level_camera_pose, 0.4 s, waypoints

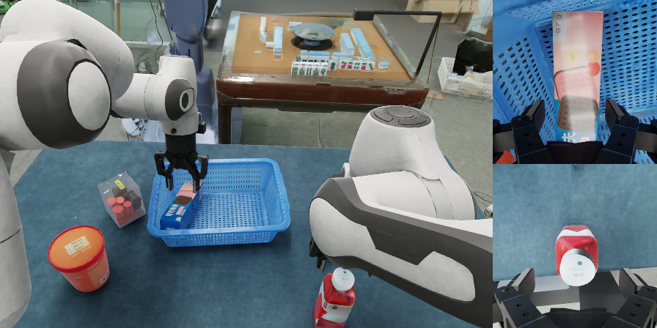R 190 563 359, 0 100 0, 99 0 -12, 80. L -157 662 663, -1 96 -29, 99 -3 -15, 58. Camera 771, 1 66 75, 100 -2 0
R547641340500600500599500488080 L461666416499596471599497485058

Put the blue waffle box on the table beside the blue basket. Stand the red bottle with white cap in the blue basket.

R547658339500600500600500491080 L461675412499596471599497485059
